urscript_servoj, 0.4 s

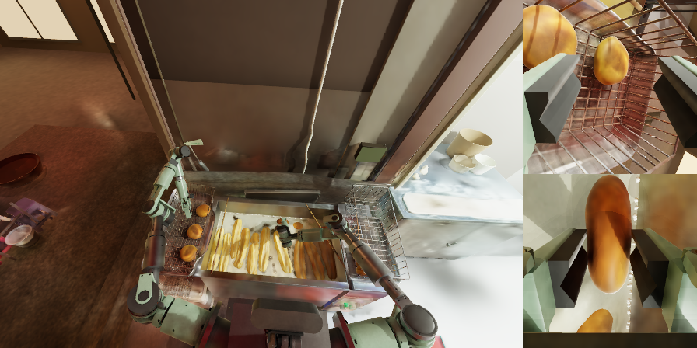R joints -14 99 -21 -58 36 63 22, 616 -67 59, 72 0 -70, 70 0 72, 28. L joints 6 58 -35 -27 -99 135 46, 461 471 367, -65 -28 -71, -65 -29 71, 47. Camera -71 62 1357, 66 3 -75, 8 -100 2
servoj([-0.2447, 1.7223, -0.3700, -1.0084, 0.6225, 1.0916, 0.3838]) # right
rq_move(161) # right
servoj([0.1056, 1.0153, -0.6103, -0.4636, -1.7268, 2.3552, 0.8064]) # left
rq_move(97) # left

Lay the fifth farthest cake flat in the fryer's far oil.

servoj([-0.2256, 1.7143, -0.3705, -1.0598, 0.6281, 1.1227, 0.4024]) # right
rq_move(109) # right
rq_move(93) # left
